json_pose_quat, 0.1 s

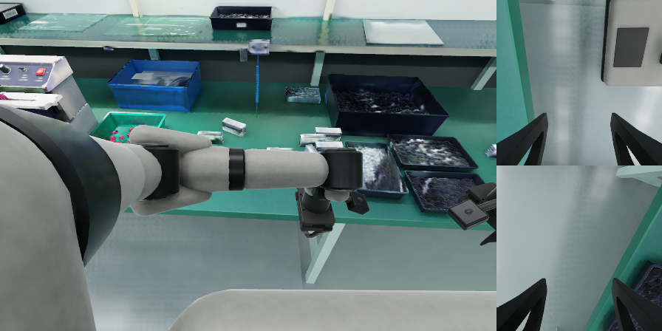R 338 -420 139, -1 0 -100, 97 25 -1, 55. L 378 -79 93, 1 0 -100, -100 1 -1, 54. Base. Camera 65 61 614, 70 1 -72, 1 -100 0
{"right": {"position": [0.338, -0.420, 0.139], "rotation": [0.004, -0.611, -0.792, 0.004], "gripper": 0.055}, "left": {"position": [0.378, -0.079, 0.093], "rotation": [0.002, -0.705, 0.709, -0.004], "gripper": 0.054}, "base": [0.000, 0.000, 0.000]}

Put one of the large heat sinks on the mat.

{"right": {"rotation": [0.004, -0.611, -0.791, 0.004], "gripper": 0.056}, "left": {"rotation": [0.002, -0.705, 0.709, -0.005], "gripper": 0.055}, "base": [0.010, 0.000, 0.000]}
